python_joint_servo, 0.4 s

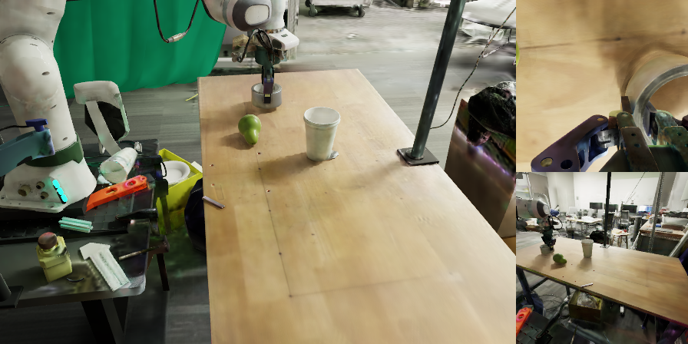R joints 25 23 3 -115 -4 137 33, 536 279 46, -1 -1 -100, 6 100 -1, 11. Camera 403 -874 612, 7 81 -59, 100 -9 0
arm.servo_j([0.432, 0.397, 0.050, -2.006, -0.063, 2.399, 0.577])
arm.gripper.move(0.011)

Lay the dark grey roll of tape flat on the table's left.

arm.servo_j([0.431, 0.441, 0.051, -1.969, -0.059, 2.412, 0.578])
arm.gripper.move(0.004)
